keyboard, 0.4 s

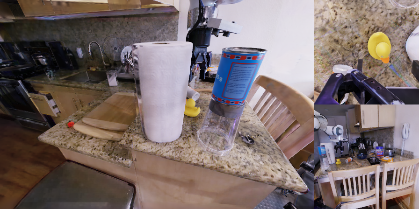R 147 158 434, 1 98 -20, -81 -11 -58, 77. Camera 303, -1 53 85, 100 2 0

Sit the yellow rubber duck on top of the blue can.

> a3 f15 s1 k1 q2
